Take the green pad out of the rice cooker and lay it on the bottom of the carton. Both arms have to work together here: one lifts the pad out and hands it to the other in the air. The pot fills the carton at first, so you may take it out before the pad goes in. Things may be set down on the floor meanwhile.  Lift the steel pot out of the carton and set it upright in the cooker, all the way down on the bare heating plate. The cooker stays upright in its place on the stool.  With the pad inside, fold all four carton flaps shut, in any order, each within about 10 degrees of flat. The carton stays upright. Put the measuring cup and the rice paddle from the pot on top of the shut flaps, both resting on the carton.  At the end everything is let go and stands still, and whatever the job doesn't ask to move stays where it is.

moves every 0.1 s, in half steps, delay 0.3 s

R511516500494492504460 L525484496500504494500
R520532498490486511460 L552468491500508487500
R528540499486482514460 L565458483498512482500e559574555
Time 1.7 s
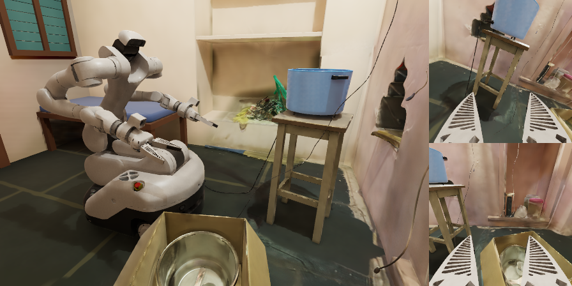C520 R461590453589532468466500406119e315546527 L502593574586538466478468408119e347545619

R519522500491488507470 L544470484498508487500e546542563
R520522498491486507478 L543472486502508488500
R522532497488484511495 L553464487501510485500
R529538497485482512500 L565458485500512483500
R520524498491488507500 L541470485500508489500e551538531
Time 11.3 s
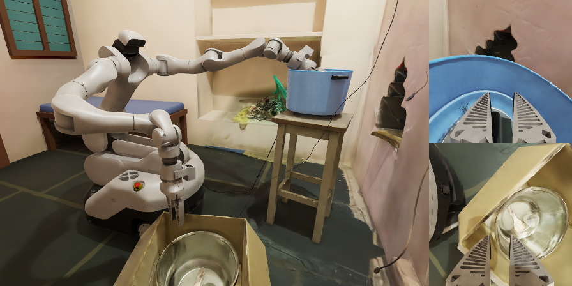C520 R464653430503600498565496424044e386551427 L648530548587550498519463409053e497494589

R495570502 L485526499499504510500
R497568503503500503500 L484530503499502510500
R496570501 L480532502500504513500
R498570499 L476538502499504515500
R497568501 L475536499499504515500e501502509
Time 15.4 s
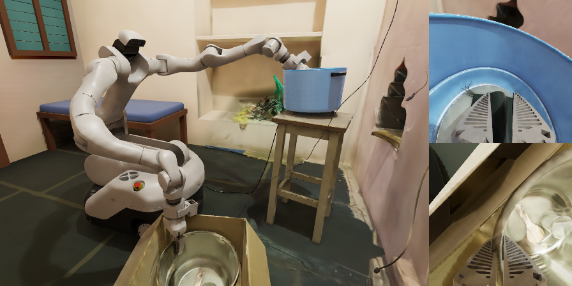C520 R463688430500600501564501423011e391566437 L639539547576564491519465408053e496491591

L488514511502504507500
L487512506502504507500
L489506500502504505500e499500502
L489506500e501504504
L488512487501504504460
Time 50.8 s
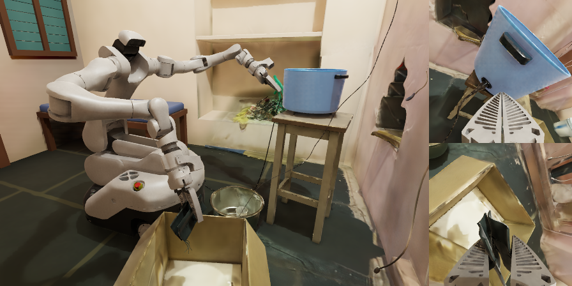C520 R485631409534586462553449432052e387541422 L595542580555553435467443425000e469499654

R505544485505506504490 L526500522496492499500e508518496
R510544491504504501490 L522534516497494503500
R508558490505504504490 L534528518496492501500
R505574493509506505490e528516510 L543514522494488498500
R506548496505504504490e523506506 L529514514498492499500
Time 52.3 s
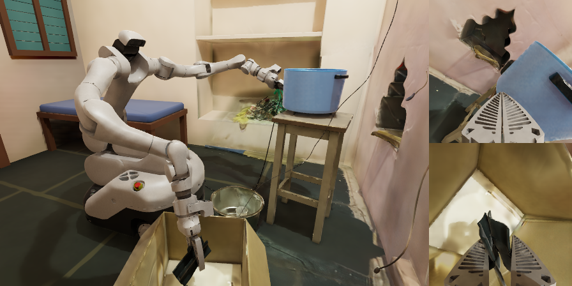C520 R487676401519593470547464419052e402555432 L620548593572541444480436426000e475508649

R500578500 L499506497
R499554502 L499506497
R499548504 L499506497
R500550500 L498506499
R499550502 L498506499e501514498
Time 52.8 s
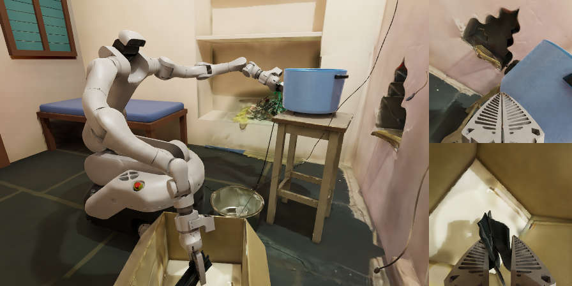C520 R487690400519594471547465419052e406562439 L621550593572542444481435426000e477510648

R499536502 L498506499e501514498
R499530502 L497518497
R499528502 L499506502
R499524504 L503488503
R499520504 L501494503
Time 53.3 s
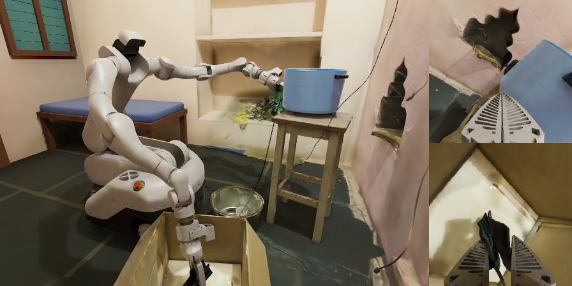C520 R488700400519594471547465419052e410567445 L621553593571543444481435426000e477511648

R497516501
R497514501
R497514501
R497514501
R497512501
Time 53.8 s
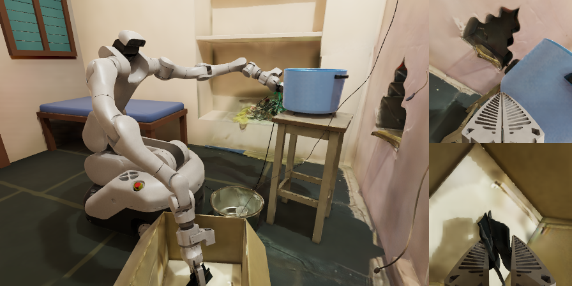C520 R488704400519594471547465419052e412570450 L621551593572542444481435426000e477511648

R497508501
R497504501499498502540
R497502501499498502540
R500502500500500500540
R499500497500500500538
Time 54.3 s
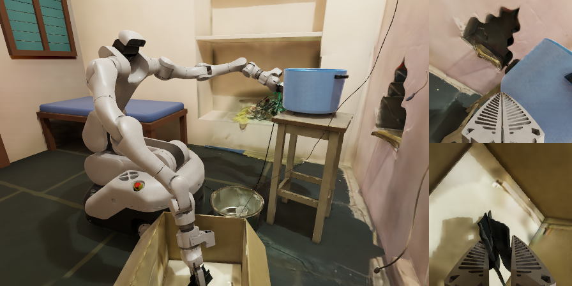C520 R487706400519594471547465419055e413571452 L621551593572542444481435426000e477511648

R500500500500500500529
R500500500500500500515
hold
hold
hold
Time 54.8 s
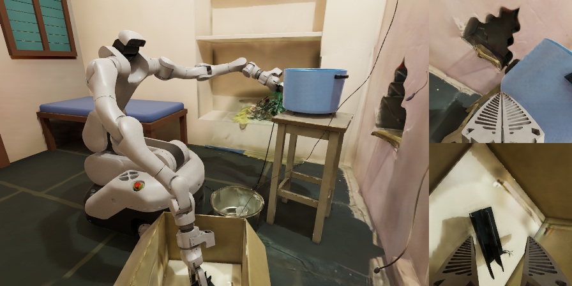C520 R487706400519594471547466419118e413571452 L621551593572542444481435426000e477511648

hold
hold
hold
hold
hold
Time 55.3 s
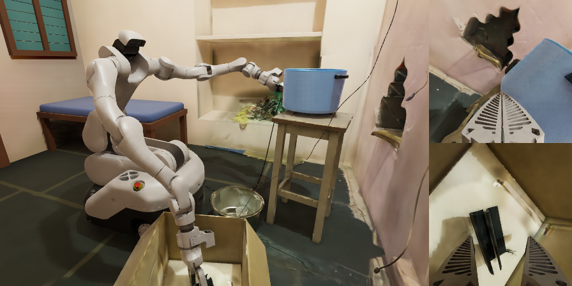C520 R487706400519594471547465419118e412571451 L621551593572542444481435426000e477511648

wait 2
R496478501
R491456501
R490442492496502499500
R493438489
R487458464493502495500
R481478434488504492500
R477492434487504493500
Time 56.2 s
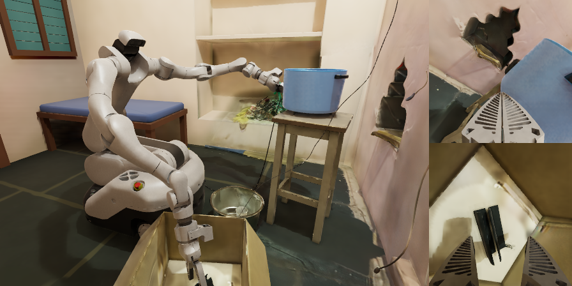C520 R485698402518594471548465419118e407567444 L621551593572542444481435426000e477511648

R475504440489504494500
R479506433489504494500
R480506438489504494500
R484504443489502494500e484514509
R485504446491502495500
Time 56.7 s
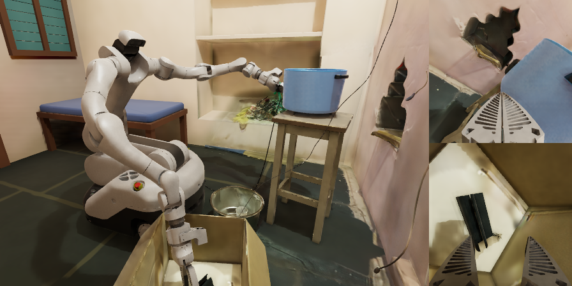C520 R480696387522590462543456421118e401566440 L621551593572542444481435426000e477511648

R482508468
R494504476
R501500473
R501498468
R503496473
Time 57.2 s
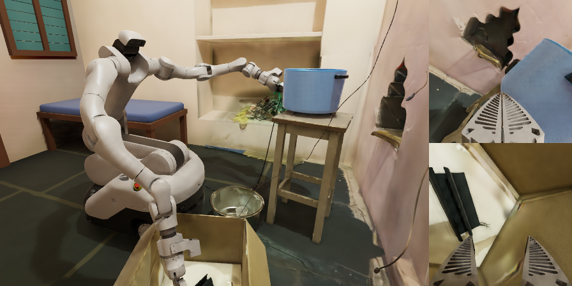C520 R477697376524587456540450423118e399568441 L621551593572542444481435426000e477511648

R502496475
R503496484
R505496487
R504496489
R503496486
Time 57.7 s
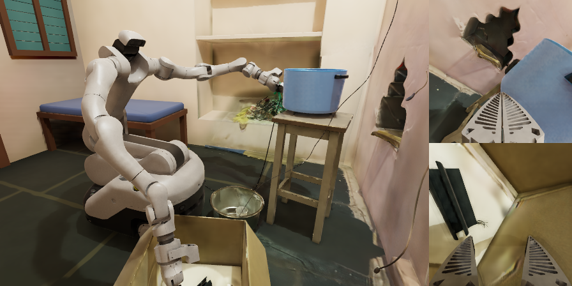C520 R476697370524587456540450423118e401568442 L621551593572542444481435426000e477511648

R503498486
R503498484
R503496486
R503496491
R504496495
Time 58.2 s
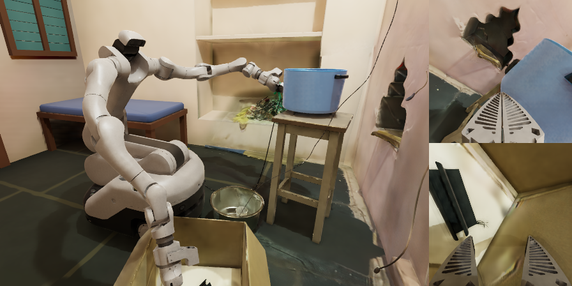C520 R476697368524587456540450423118e402569443 L621551593572542444481435426000e477511648

R503496497
R503496497
R503498497
R503498499
R503498499
hold
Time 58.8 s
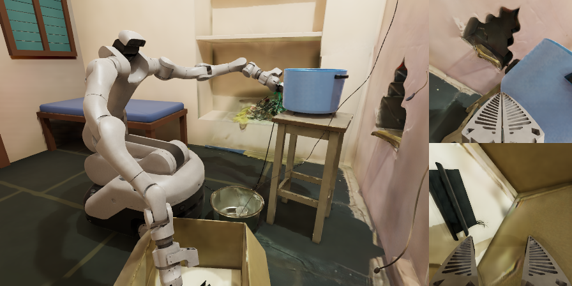C520 R476697367524587456540450423118e402569443 L621551593572542444481435426000e477511648

hold
hold
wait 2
R500484517501500498460 L509510480
R498470535501502498460 L519520460
R491464543501504498460 L519518458
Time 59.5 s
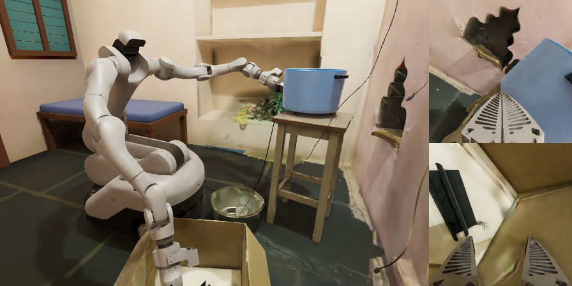C520 R476696366524587456540450423118e401568442 L621551593572542444481435426000e477511647

R485466541501504498460 L518510466
R491454537505508493460 L514502478
R497442531508514488460 L512498483
R501434526507516486473 L511496487
R497460516505510493491 L507496487
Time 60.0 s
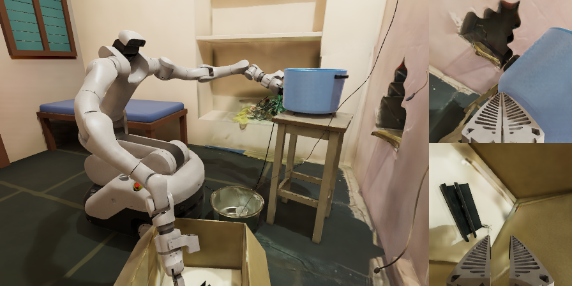C520 R477688375526586456538449422035e394563436 L625555586572542444481435426000e480513645

R497462516505510493500 L503494484
R503446522509516486500 L505494480
R506434525510516484500 L505494479
R495460513505510491500e472492494 L505494480
R497460516505512491500e472494496 L505492480
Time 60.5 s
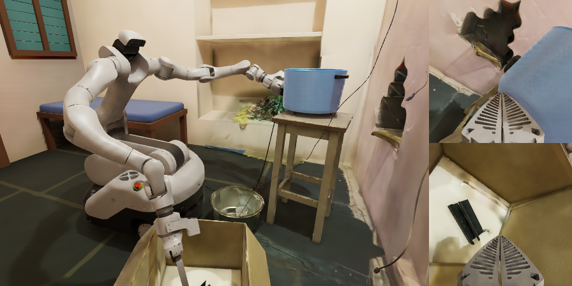C520 R480673382531585459521451415000e386557430 L627555585572543446482436425000e482513642

R488456528508516488500 L504492476
R494444530510516484500 L505492474
R488440528511516481500 L506492472
R481440529512518477500 L508492471
R479460518508512484500 L505492474
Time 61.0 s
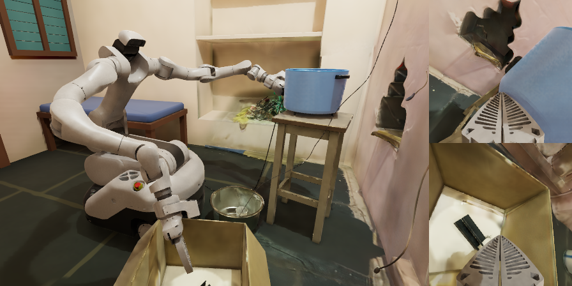C520 R481659387537584460504456411000e379551427 L629556583572543446482436425000e484513640

R478480509506508489500e460478499 L506490472
R481486510506506489500e466482501 L508490471
R463506521506506494500 L505490474
R467502520506506494500 L499488478
R481486512505506491500 L486486497
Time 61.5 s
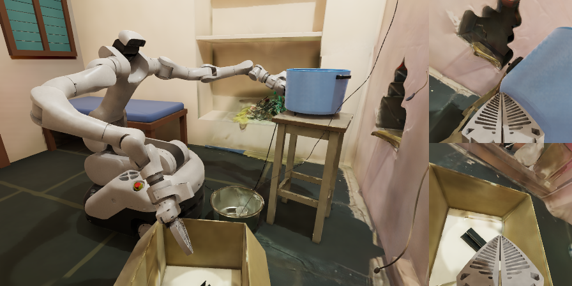C520 R480647391546580462489462408000e369543425 L631556580572543446482436425000e485513638

R474494514505506491500 L475482510
R446524525508506496500 L481486512
R434538532509506499500 L492500510
R436536530510506497500
R439532529510506497500e437526533
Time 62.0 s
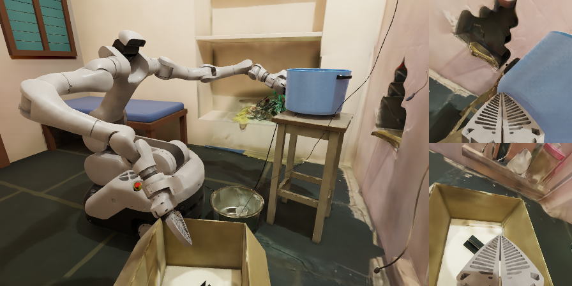C520 R479640392553575462480467408000e359539426 L628554580572542444481435426000e484513639

R439532527510506497500e429550545
R451522525511506493500
R443510529512508483500
R427506533515510476500e386532587
R425516531515510482500e407522577
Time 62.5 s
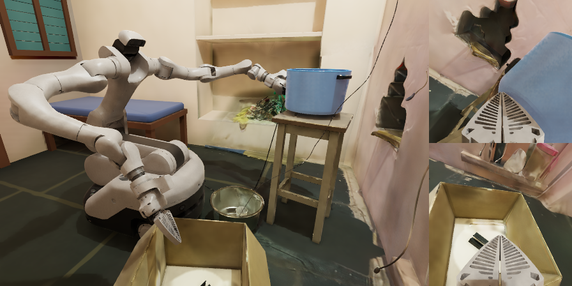C520 R470642396557573463474473407000e345543434 L628554580572542444481435426000e484513640

R427512527513510481500
R434498525511510474500
R437504522512510479500
R435502521512510479500
R429502526511508474500
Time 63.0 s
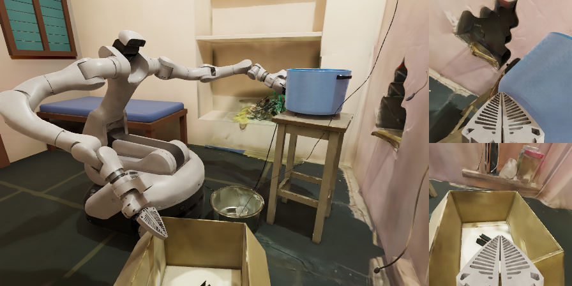C520 R456642402569563465464488408000e326547451 L628554580572542444481435426000e484513640

R433504521510508478500
R436506520509508480500
R434508525508508477500
R427512527508508477500e475514587
R432518529505506480500e486520580
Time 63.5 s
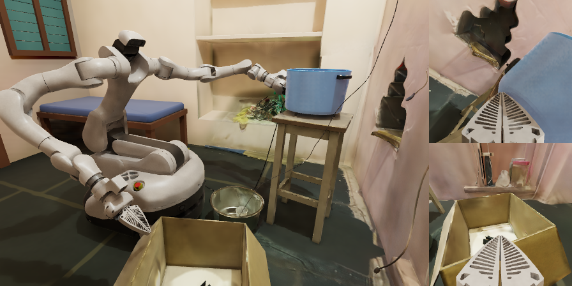C520 R442642408578552465457504410000e313547469 L628554580572542444481435426000e484513640

R440526532502504484500
R446528532501504485500
R466514518500502489500
R476522521498500495500
R473536533495496496500
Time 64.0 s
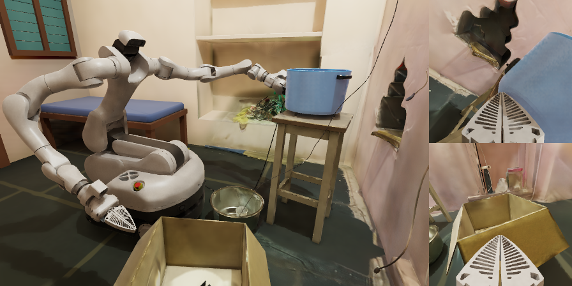C520 R428647416584542465456514412000e310550484 L628554580572542444481435426000e484513640

R468548542495494496500
R480526520494498498500
R488530521493496502500
R489546532490494505500
R485558537489492507500
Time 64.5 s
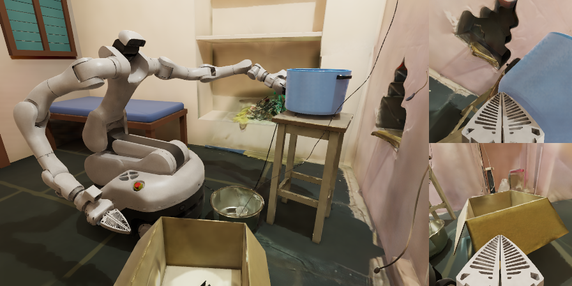C520 R420656424586538466458513410000e313556492 L628554580572542444481435426000e484513640

R493532519492496504500
R494534517492496504500
R492548529489494507500
R489556532489494507500
R495534520492496504500
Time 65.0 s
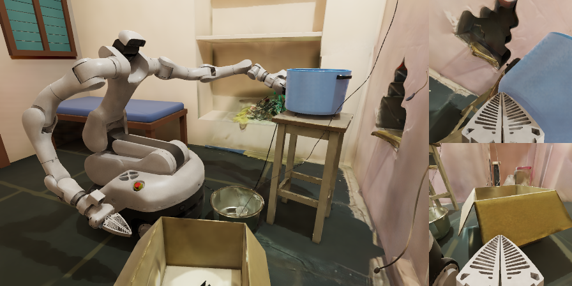C520 R417666432586539468463505407000e317562496 L628554580572542444481435426000e484513640

R497526514492496504500
R497528516492496504500
R495528515494498504500
R499520510495498502500
R499516508
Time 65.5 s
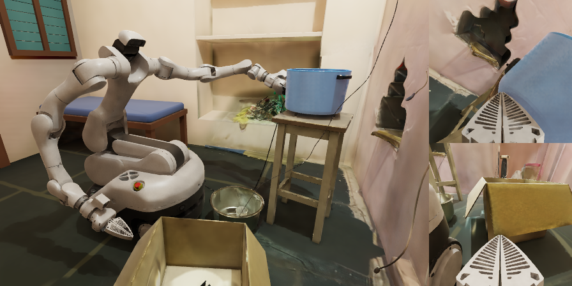C520 R414678439586542470469495405000e324569498 L628554580572542444481435426000e484513640

R498512506496498501500
R500510506
R499508504
R501508504497500501500
R501506504
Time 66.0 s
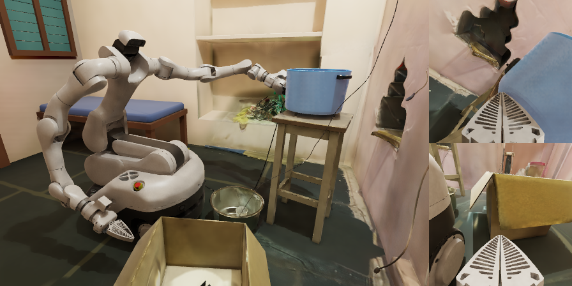C520 R413682442586543471472491405000e328573499 L628554580572542444481435426000e484513640

R499508504497500501500
R499506504
hold
hold
hold
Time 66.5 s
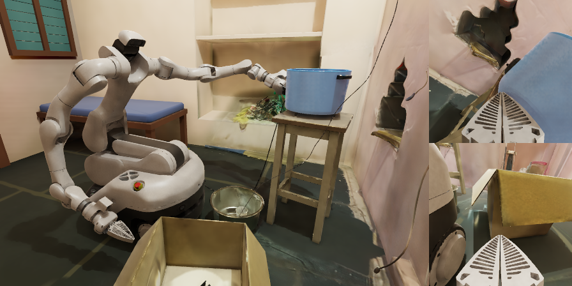C520 R413684443585543470472490405000e330574500 L628554580572542444481435426000e484513641

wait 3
R515506493 L484484520
R531512485 L471470541
R539516480 L464464559
R528512487 L474480544
R530516487 L466488537506504500540
R536522487 L447490536511508500540
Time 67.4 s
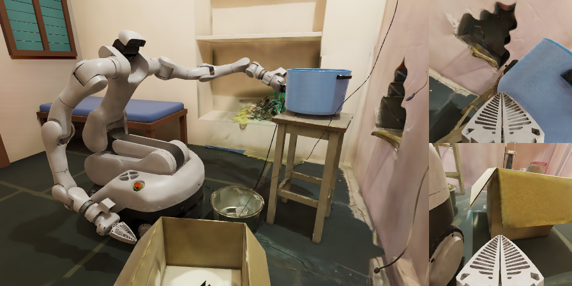C520 R417685441585543470472489405000e332576499 L624549584572541444480435427000e480512644

R545522486 L440482542511508498540
R547522487 L438508525517510500518
R550524486e555530488 L437532505522514499508e469504523
R547524487e557528488 L440538496522516499500e475510517
R547522483 L441568494524516504500
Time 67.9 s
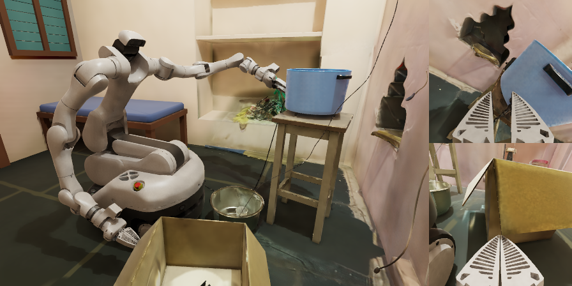C520 R426690437585543469471489405000e340581497 L611547593568546444476442422049e471508652

R547522483 L443568494527516503500
R548518485 L450552497523514500500
R532510492 L453560500524512498500
R517502500e524508492 L460564500524512498500e480510510
R505500504 L460568500524512498500e484516509
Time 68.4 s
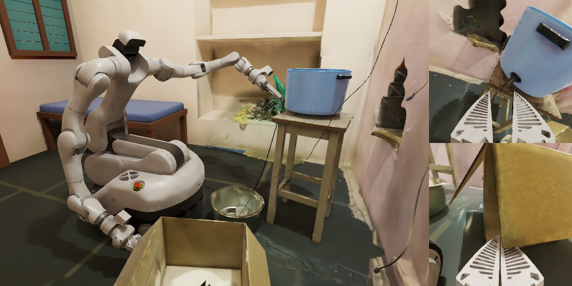C520 R435696434585543469471489405000e351586495 L599557592562556445465456417050e465508656

R495494490499502497500 L455588490523514500500
R489488477496504499500 L457592491525514501500
R488484468496506499500e488496492 L466572494525512496500
R487490476 L479544495514508496500e492520504
R482494479498504499500 L482546496515508495500e494528504
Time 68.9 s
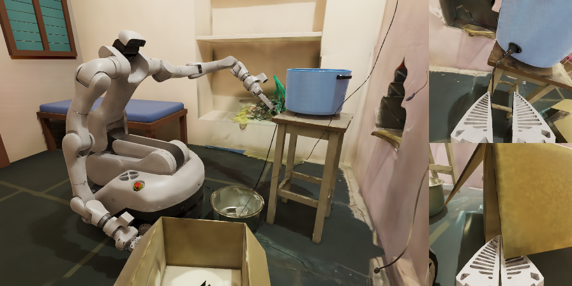C520 R438695432585541469471488405000e355588494 L588574590557567452454477414050e461509659

R480492474498504499500 L469582491518512498500
R482486466496506499500 L462590487522514497500
R490488475 L480548491514510496500
R483490475498506499500 L484548490513510494500e497540503
R480486467496506499500 L484554486516514491500e494552504
